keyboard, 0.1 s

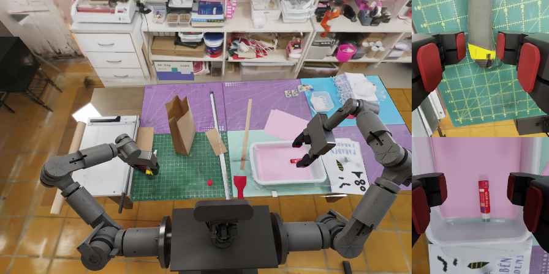R 495 1181 561, -13 99 0, 2 0 100, 106. L -376 1307 526, 2 100 8, 98 0 -21, 58. Camera 1325, -2 86 50, 100 2 0

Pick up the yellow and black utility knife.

R> a19 r2 s9 e1 j1 x1 L> f1 s1 x45
